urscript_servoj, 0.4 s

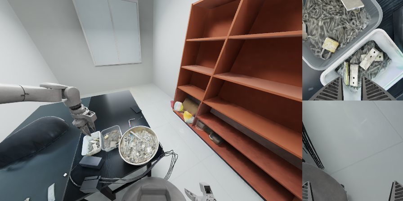R joints -105 -2 6 -117 1 -32 5, 203 -283 -177, 50 -2 -87, 0 -100 2, 119. L joints -80 76 155 -95 -9 1 -64, 440 470 128, -2 0 -100, -98 17 2, 29. Base. Camera 48 23 675, 84 1 -54, 1 -100 0
servoj([-1.8292, -0.0383, 0.1070, -2.0413, 0.0252, -0.5639, 0.0788]) # right
rq_move(2) # right
servoj([-1.4036, 1.3228, 2.7131, -1.6505, -0.1546, 0.0222, -1.1250]) # left
rq_move(194) # left
set_base([0.000, 0.000, 0.0000])

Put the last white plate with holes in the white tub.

servoj([-1.5034, 1.3192, 2.7770, -1.6643, -0.1674, 0.0258, -1.1527]) # left
rq_move(191) # left
set_base([0.000, 0.000, 0.0005])
